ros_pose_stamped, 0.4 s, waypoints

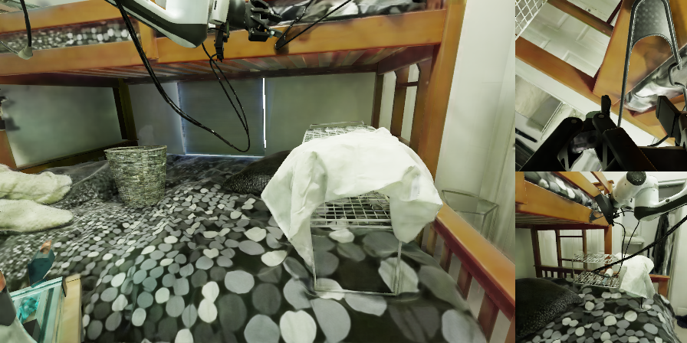R 746 189 709, 95 -20 -22, 29 41 86, 45. Camera 226 -500 514, 50 81 -29, 84 -54 -4
pose: {position: {x: 0.7461, y: 0.1893, z: 0.7089}, orientation: {x: 0.472, y: 0.621, z: 0.266, w: 0.566}}
gripper: {position: 0.0451}

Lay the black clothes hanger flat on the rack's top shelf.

pose: {position: {x: 0.8273, y: 0.1825, z: 0.6870}, orientation: {x: 0.467, y: 0.626, z: 0.265, w: 0.565}}
gripper: {position: 0.0396}
